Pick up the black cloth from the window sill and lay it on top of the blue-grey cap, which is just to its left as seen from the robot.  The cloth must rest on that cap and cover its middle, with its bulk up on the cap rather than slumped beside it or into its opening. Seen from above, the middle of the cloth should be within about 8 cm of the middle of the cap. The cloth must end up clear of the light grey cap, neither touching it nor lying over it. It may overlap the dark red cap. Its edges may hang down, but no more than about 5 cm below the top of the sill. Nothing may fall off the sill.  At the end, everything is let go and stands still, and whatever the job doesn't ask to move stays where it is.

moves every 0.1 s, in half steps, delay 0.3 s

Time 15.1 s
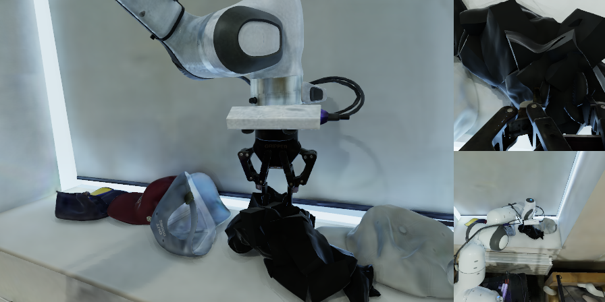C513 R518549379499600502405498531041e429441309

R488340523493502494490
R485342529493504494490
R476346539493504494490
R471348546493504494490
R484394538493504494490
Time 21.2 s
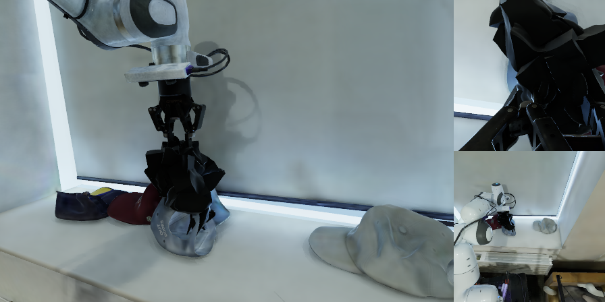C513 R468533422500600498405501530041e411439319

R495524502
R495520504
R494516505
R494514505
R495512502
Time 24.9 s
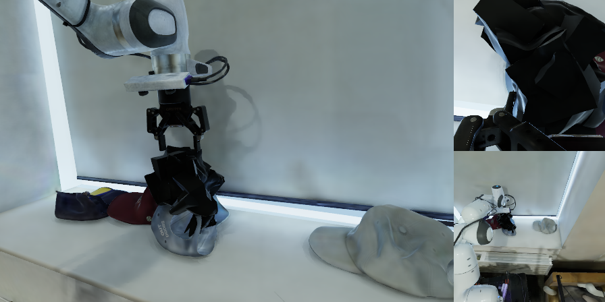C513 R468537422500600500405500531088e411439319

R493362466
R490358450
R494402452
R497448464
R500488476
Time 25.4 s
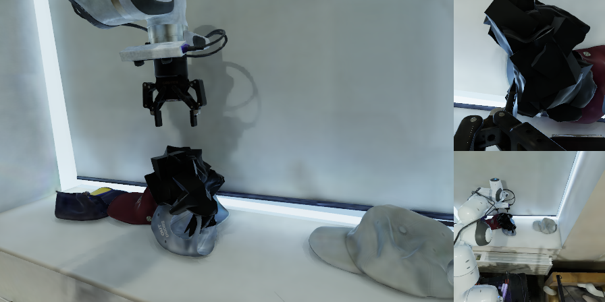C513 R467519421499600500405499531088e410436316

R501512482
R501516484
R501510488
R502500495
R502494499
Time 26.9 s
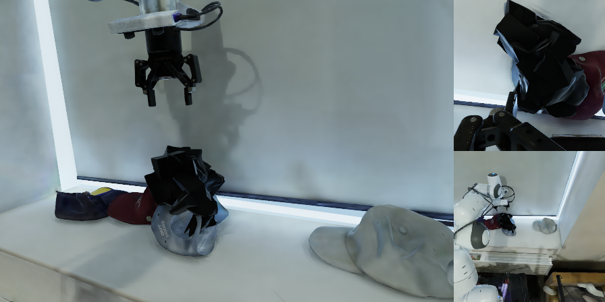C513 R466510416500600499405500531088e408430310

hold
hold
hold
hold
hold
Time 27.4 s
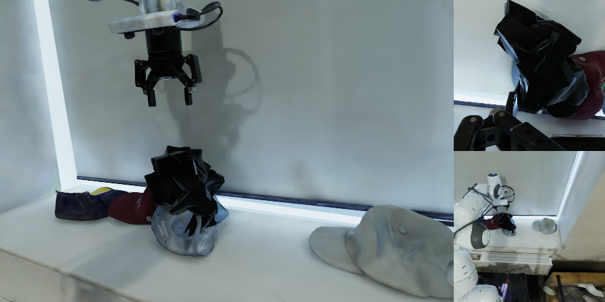C513 R466510416500600499405500531088e408430310

hold
hold
hold
hold
hold
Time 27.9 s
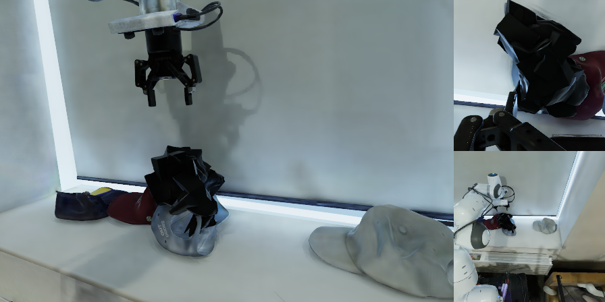C513 R466510416500600499405500531088e408430310

done
